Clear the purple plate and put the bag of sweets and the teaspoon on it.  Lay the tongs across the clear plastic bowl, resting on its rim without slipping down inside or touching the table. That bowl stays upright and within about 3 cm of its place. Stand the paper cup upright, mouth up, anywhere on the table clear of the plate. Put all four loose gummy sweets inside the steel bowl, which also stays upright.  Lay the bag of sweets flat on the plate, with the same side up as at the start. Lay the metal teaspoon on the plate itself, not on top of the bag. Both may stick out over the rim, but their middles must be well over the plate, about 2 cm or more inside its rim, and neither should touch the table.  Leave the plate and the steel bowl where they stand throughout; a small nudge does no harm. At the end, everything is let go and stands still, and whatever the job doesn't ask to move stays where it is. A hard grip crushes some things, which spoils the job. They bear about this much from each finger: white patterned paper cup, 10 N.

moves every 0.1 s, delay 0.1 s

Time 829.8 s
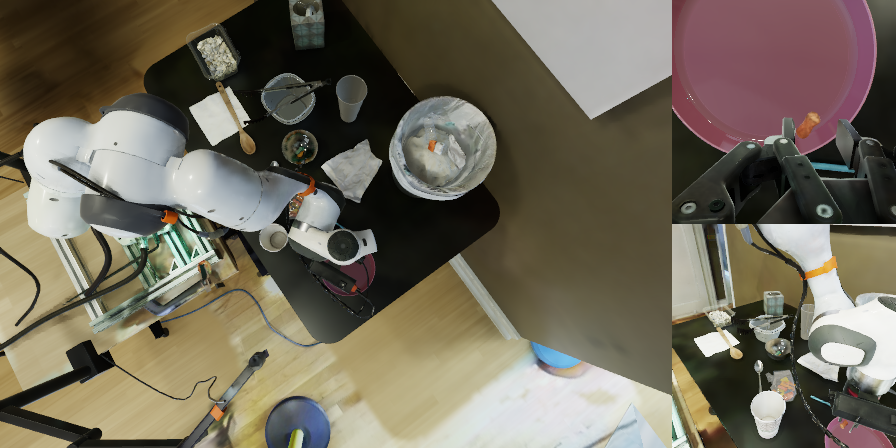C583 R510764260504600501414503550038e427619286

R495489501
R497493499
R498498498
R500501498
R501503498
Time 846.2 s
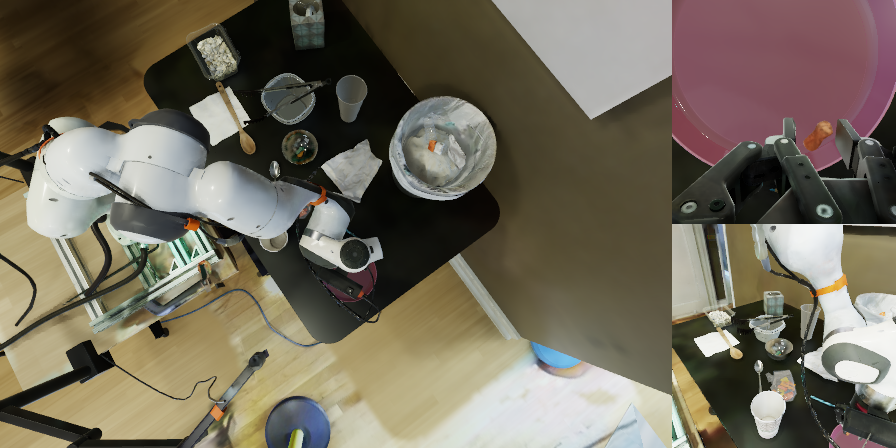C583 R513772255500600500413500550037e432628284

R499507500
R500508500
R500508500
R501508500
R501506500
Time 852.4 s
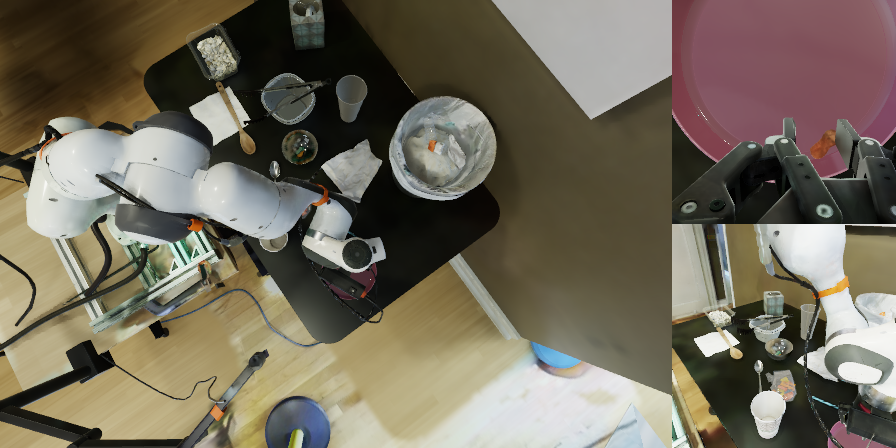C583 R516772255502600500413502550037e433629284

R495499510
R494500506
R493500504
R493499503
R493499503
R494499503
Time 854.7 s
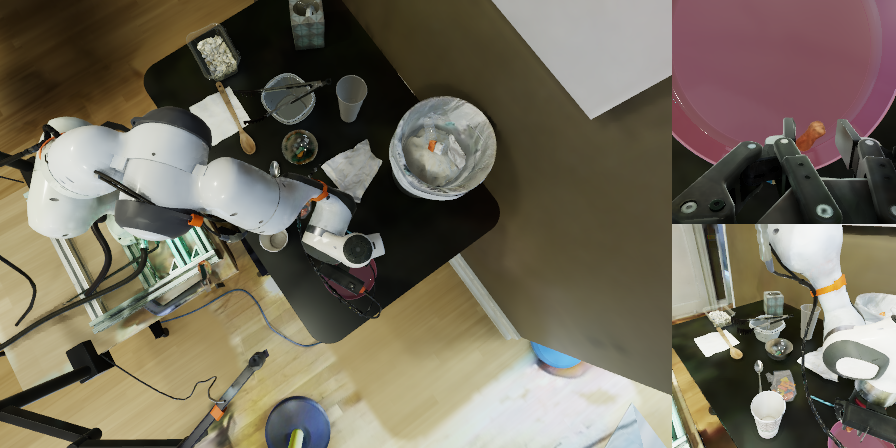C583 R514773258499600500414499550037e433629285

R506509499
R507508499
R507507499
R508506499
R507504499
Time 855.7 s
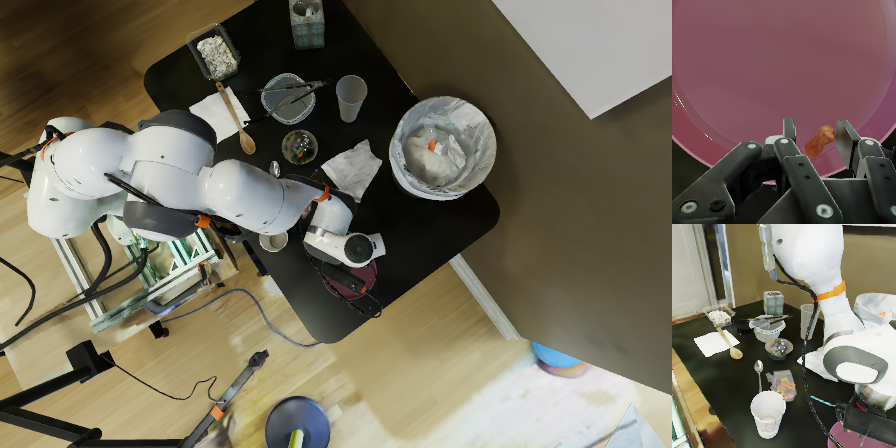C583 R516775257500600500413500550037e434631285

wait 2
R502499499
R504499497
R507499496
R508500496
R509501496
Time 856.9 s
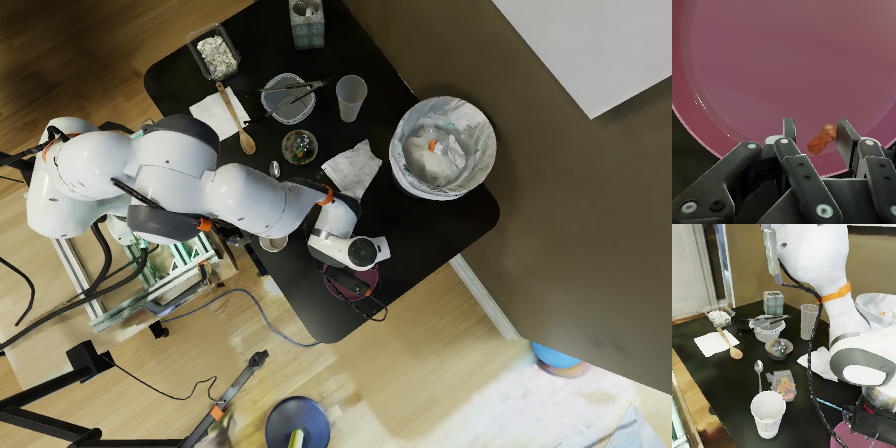C583 R520775255502600500414502551037e435633284

R498502500
hold
hold
hold
hold
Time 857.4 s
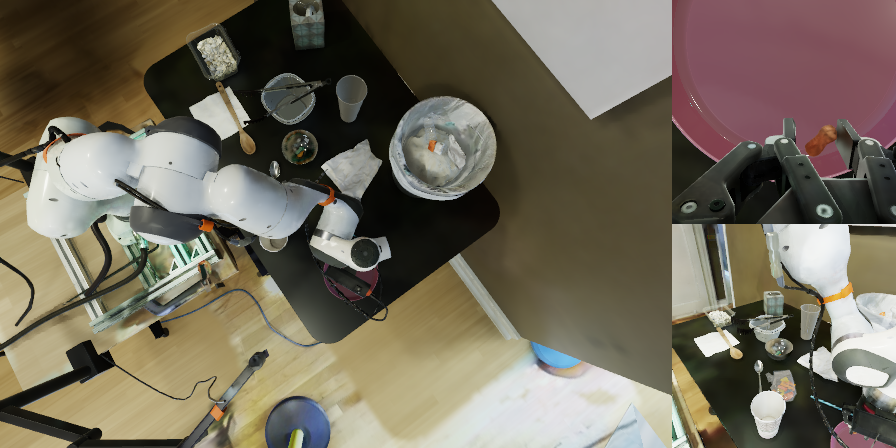C583 R520776255500600501414500550037e435634284

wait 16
R499494501
R498489502
R498488502500503500500
R496489502500506500500
R494493503500509500494
R493496504500512501494
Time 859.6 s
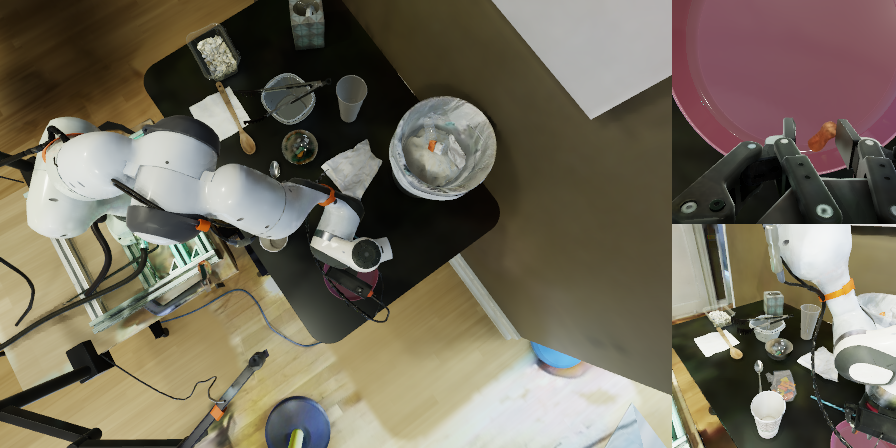C583 R521773255501600500414500551036e435633284

R493497505500513501495
R494498506500514501500
R494498507500515500500
R494498507501516500500
R494498507501516500500
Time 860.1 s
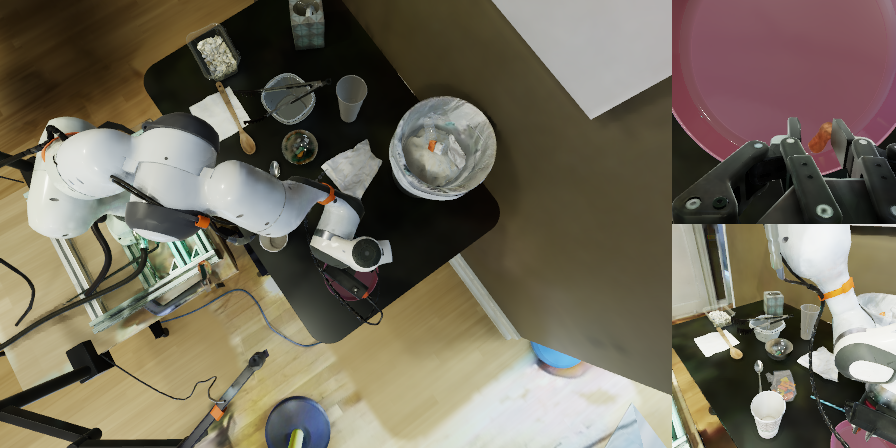C583 R520772254500600499421500561030e435632285

R494498506501516499500
R494498506501516499500
R494498506501516499500
R495497506501512499500
R496497506501509499500
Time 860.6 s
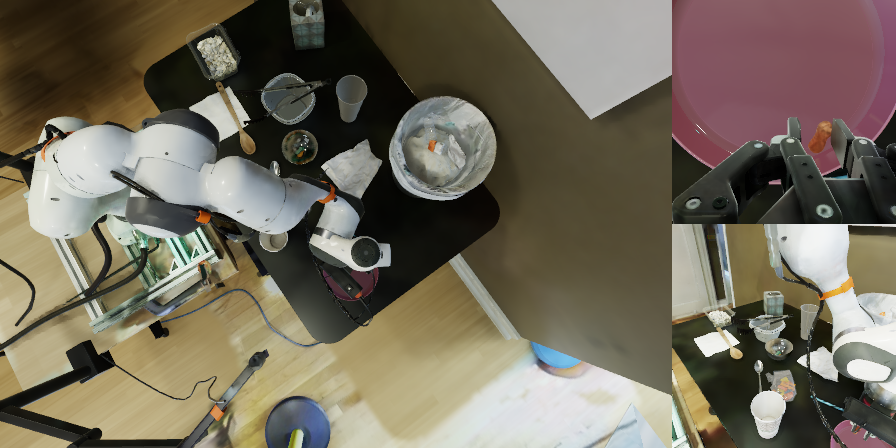C583 R519772255499600499431500572030e435632286

R496497506501506499500
R496498506501505499500
R496498505501505500500
R496498505501505500500
R497498505501504500500
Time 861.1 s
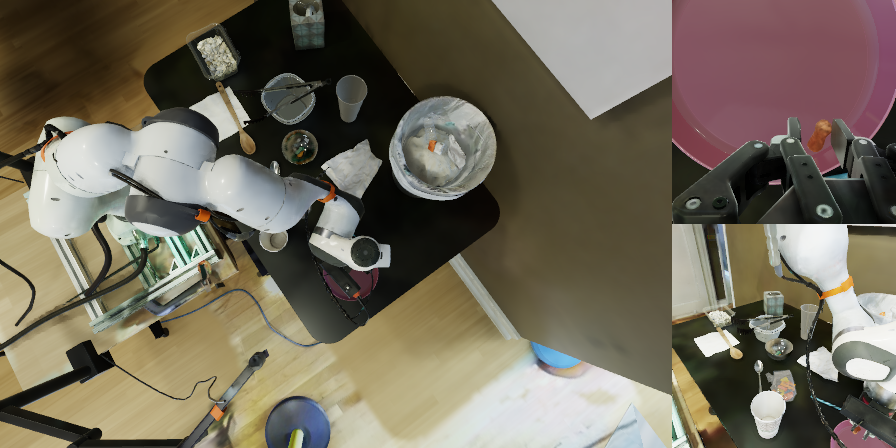C583 R519772255500600499434500575030e435632287

R498499504
R499499502
hold
hold
hold
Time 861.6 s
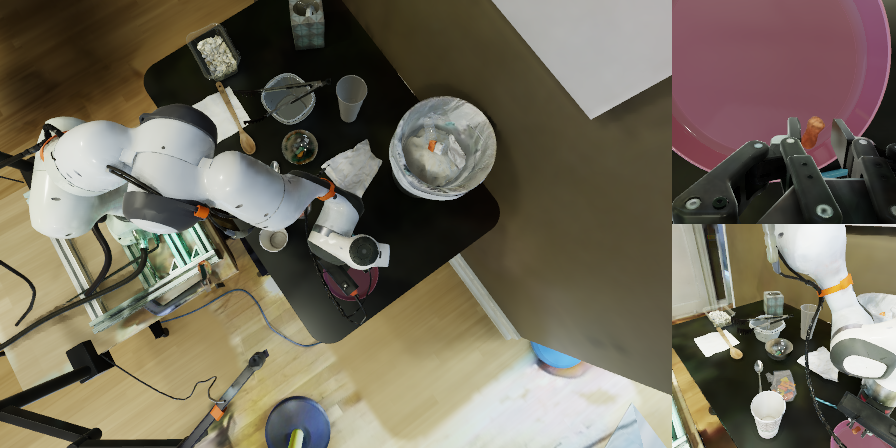C583 R518772256499600500436500577030e434631288

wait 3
R501503500
R501506500
R501508501
R502510501
R502512501
R503514501
R504513501
R505511501
R507509501
R508507501
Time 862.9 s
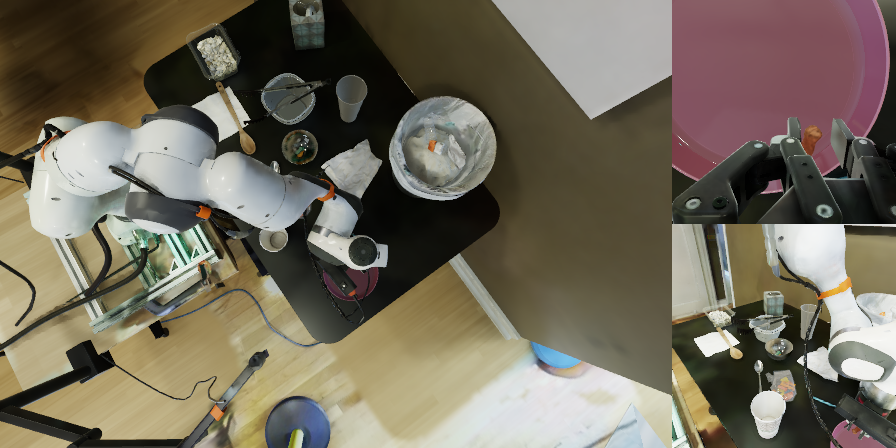C583 R517773256498600500436499577030e435632288

R508507501500499498470
R508507501500499498470
R508507500500499498474
R507506499500499498484
R505505499500500499494
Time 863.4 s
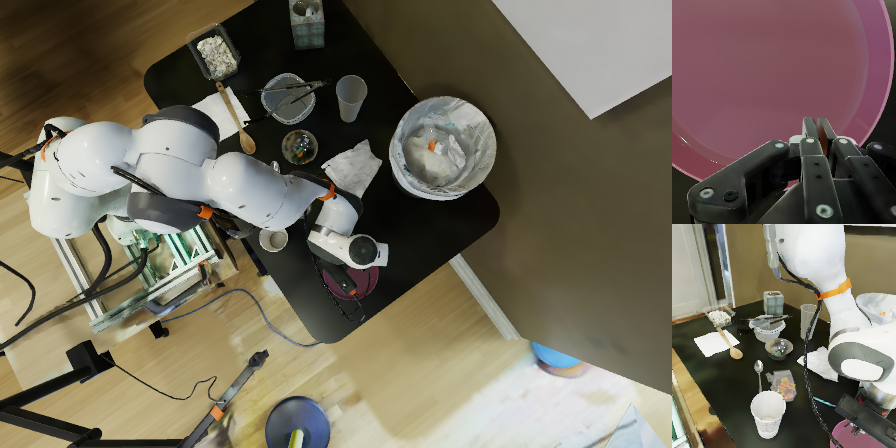C583 R518774257499600500436499577004e435632288

R503505499
R502504499
R501504499
R500504499
R499504499
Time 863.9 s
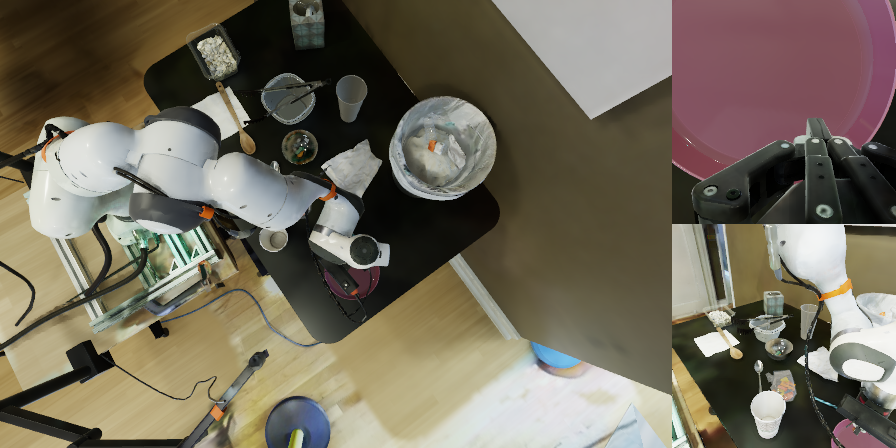C583 R519774257500600500436500577000e435633288

R499504499
R499504499
R499504499
R499504499
R499504499
R499504499
R499504499
R499504499
R499504499
R499504499
R499499499
R499494499
R501489502500500500540
R502483504500500500540
R505476508500500500537
R505470512500500501527
R502473512500500501518
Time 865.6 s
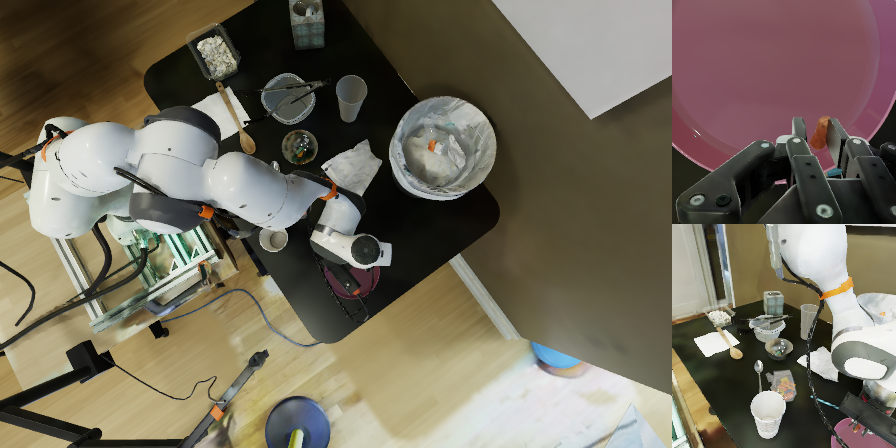C583 R521773257501600500436501577028e435633288

R497477509500500502509
R492483505500501503500
R489487501500501504500
R489488500500501504500
R489488500500501503500
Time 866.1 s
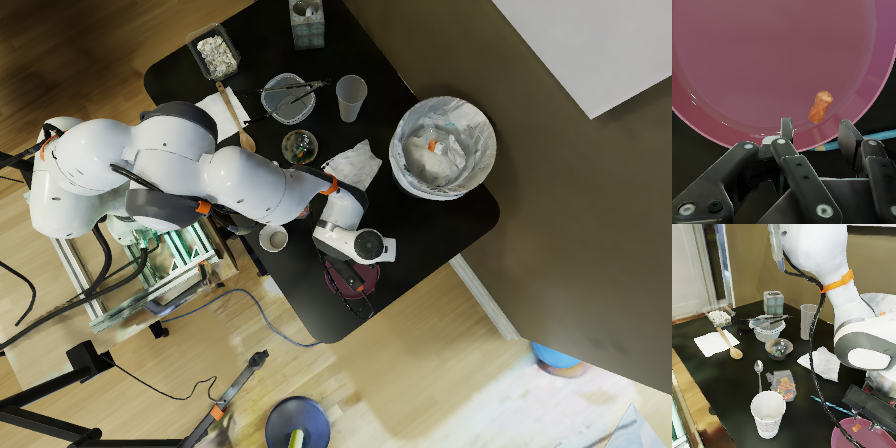C583 R524769260503600500435501576041e435631289

R491488499
R492491500
R492495500
R494498500
R496501500
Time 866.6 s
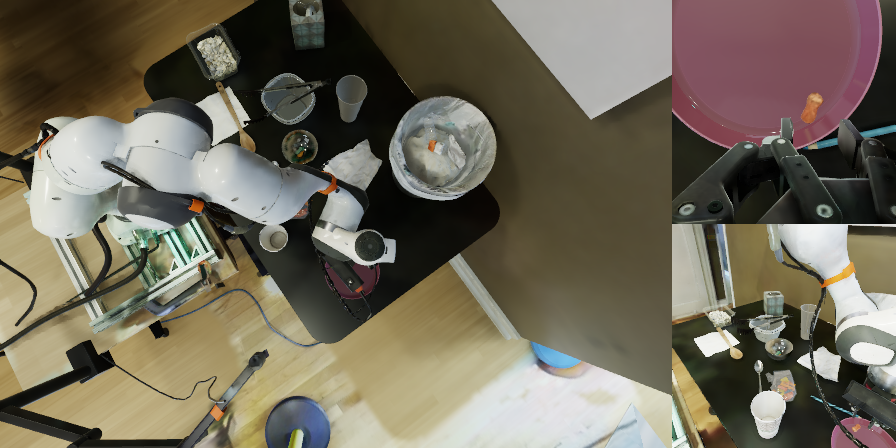C583 R522766260501600501436500577041e433629290

R499502499
R501502499
R502501499
R503501499
R503501499
R503501499
R503501499
R503501499
R503501499
R503501499
R503501499
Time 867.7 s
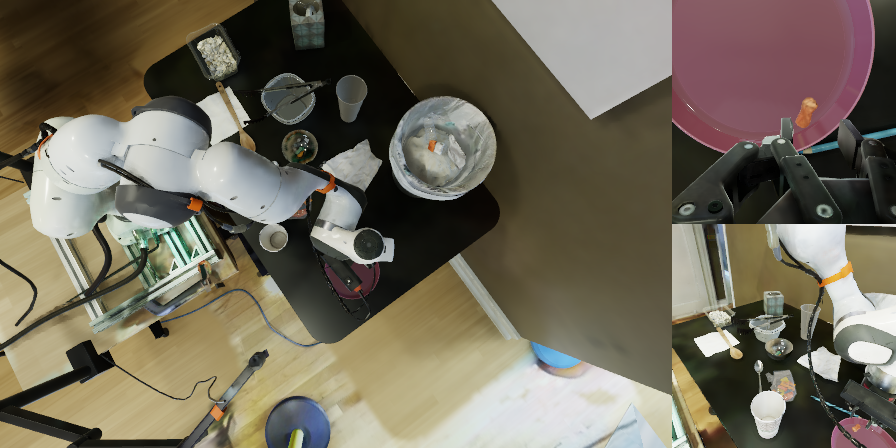C583 R521766260500600500436500577041e433628290

R502501499
hold
hold
R499505498499503500488
R497509496498506499488
R495512495497508498491
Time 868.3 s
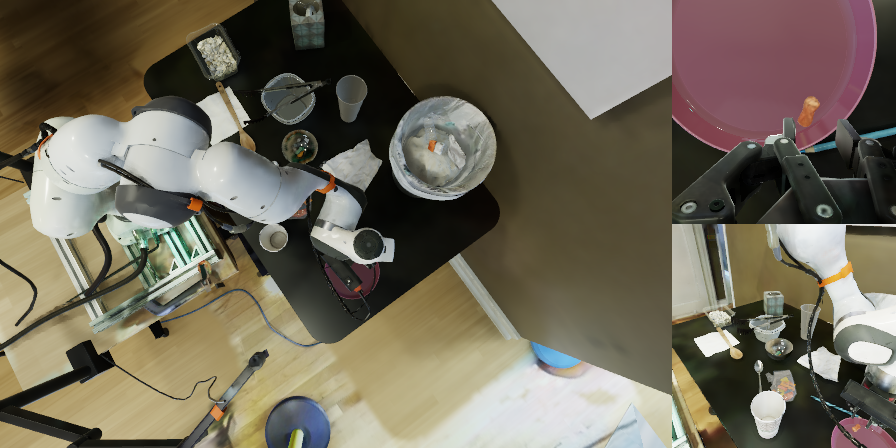C583 R521766260501600500437500578033e433628290

R493515495497509498500
R491516496497509498500
R491515496497510498500
R493511498498508499500
R495506500499505499500
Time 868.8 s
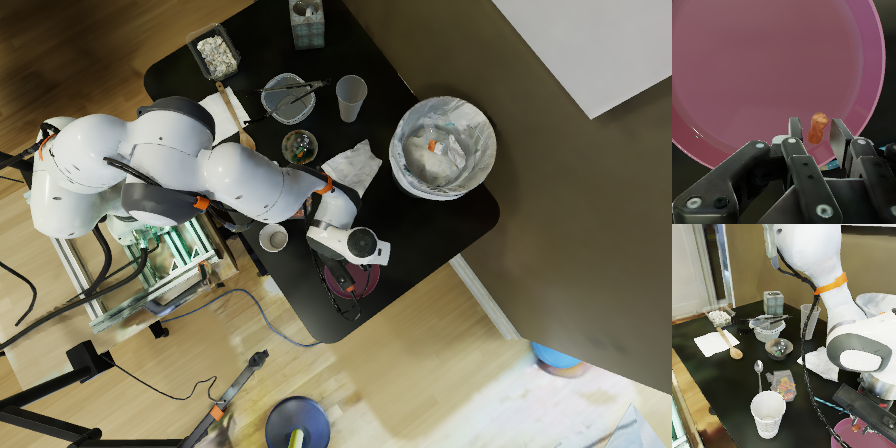C583 R520771257503600496445505583029e434630291

R497503502500503499500
R497501502
R497501502
R496501502
R497501502
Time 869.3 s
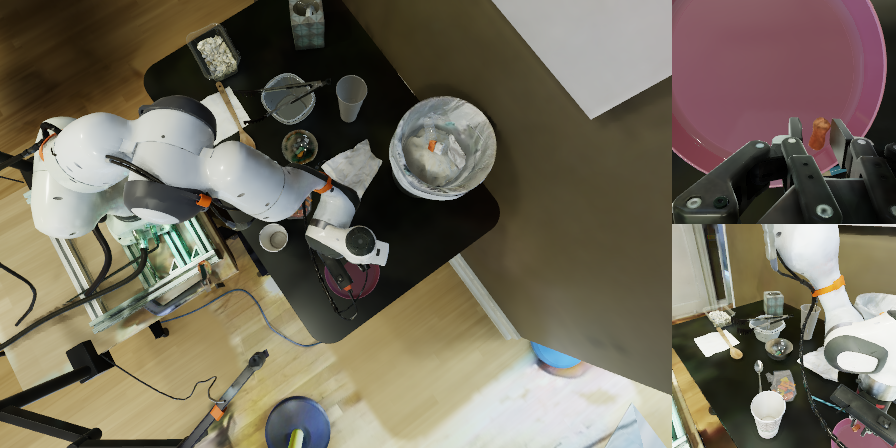C583 R519772257503600494447506585029e434630292

R497501502
R498500501
hold
hold
hold
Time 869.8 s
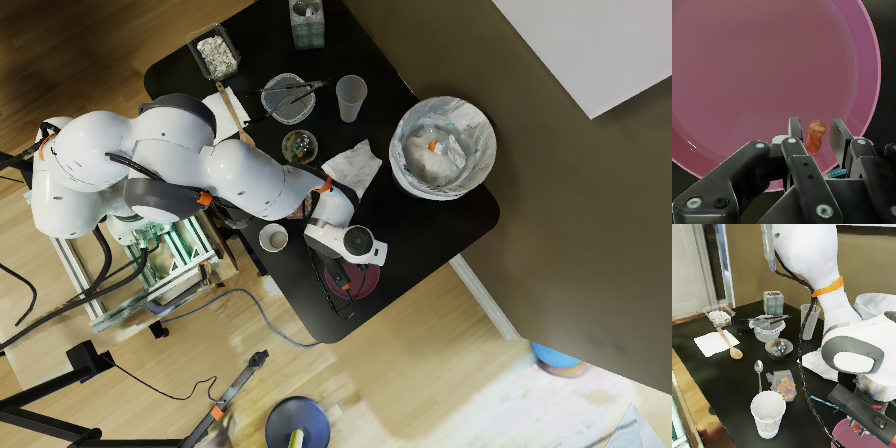C583 R518772257503600495449506586029e434630293

hold
hold
hold
hold
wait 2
R500502501
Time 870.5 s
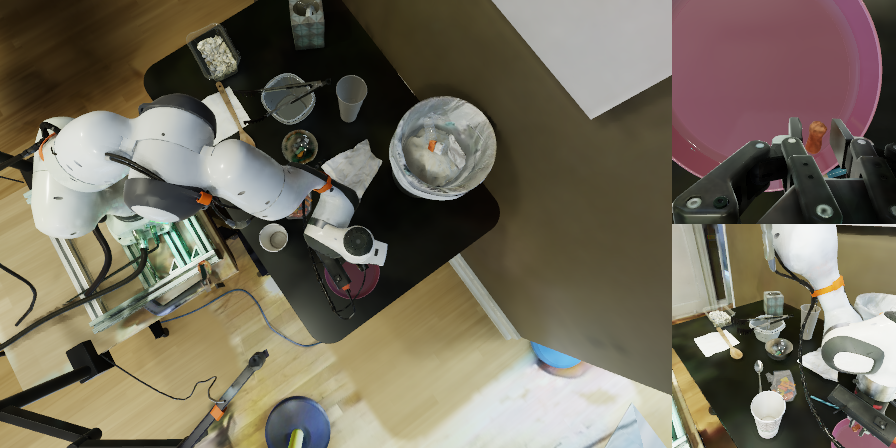C583 R518772257503600495448506585029e434630293

R500505501
R500508501
R501511501
R501511501
R502510501
R502509501
R503508502
R503508502
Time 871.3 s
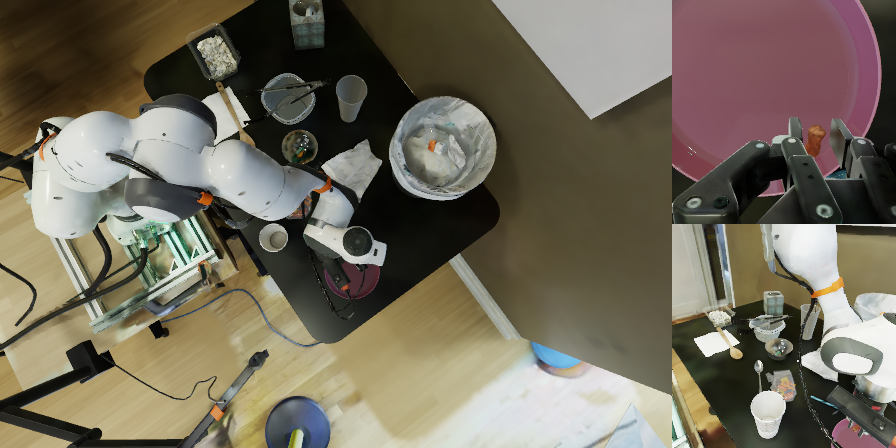C583 R518773257503600495448506585029e435631293

R503507501
R503506500
R504503499
R504501499
R504500499
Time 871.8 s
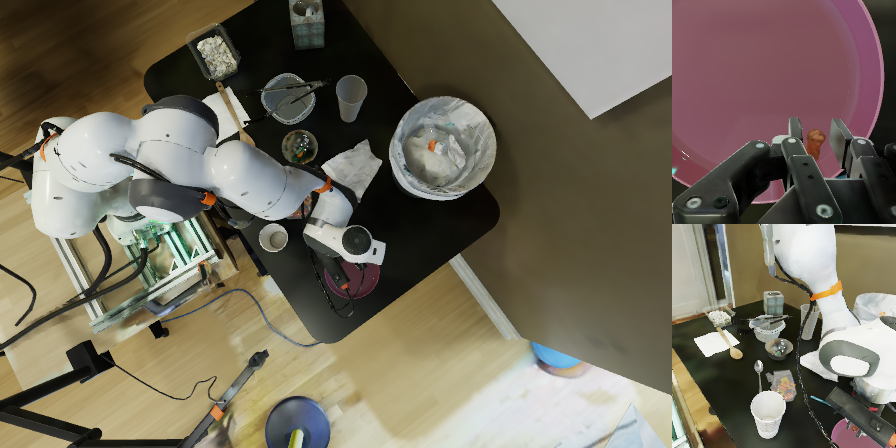C583 R518775258503600495448506585029e435632293

R503499500
hold
hold
hold
hold
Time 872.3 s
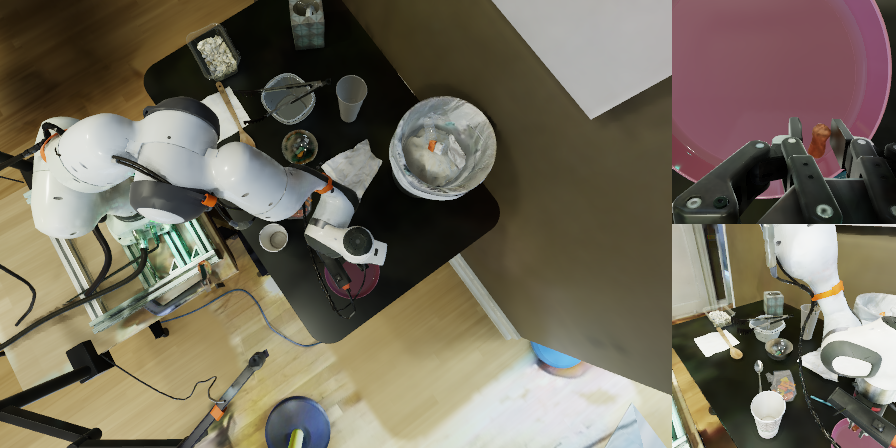C583 R519775257504600495448507585029e435632292

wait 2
R500500497
R501500494
R502500491
R502500489
R503501489
R503501489
R502501492
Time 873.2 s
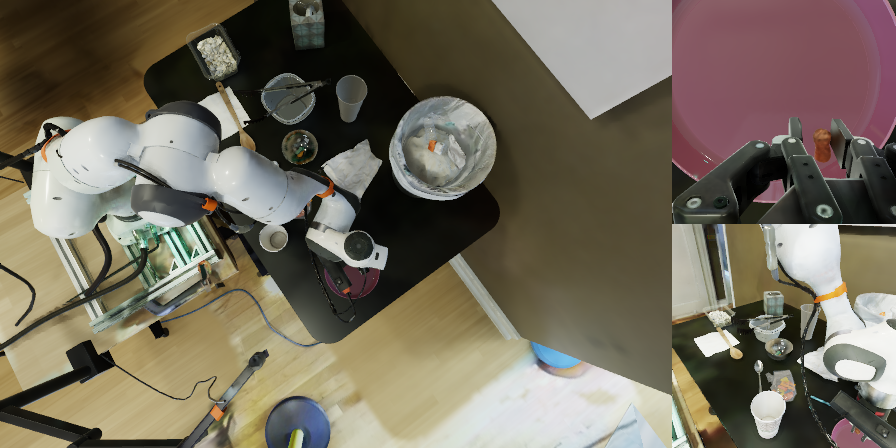C583 R520775254504600495449507586029e436633291

R501500496
hold
hold
hold
hold
